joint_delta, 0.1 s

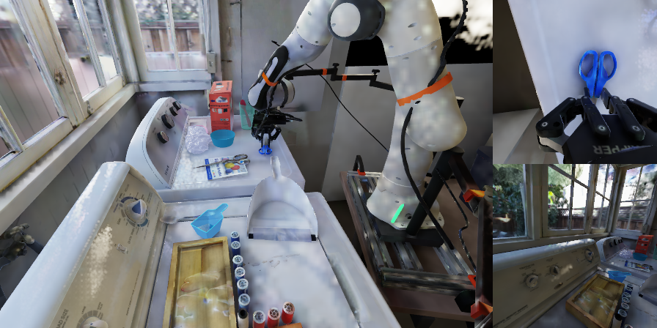R joints -5 26 -30 -125 25 147 30, 444 -338 16, 0 0 -100, 99 10 0, 28. Camera 385 679 558, 12 -83 -54, -99 -15 0

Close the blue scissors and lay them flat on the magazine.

R512483486499484485516472
